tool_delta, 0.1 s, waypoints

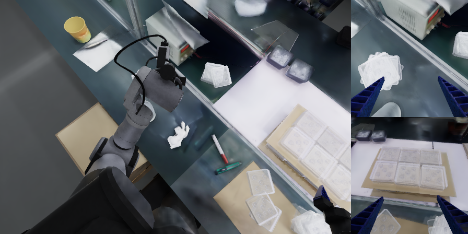R 504 526 -115, 51 59 62, 78 -1 -63, 103. L -47 573 344, 2 77 64, 100 5 -8, 103. Camera 751, 0 96 28, 100 0 0

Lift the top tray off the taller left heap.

L498439523529489474500
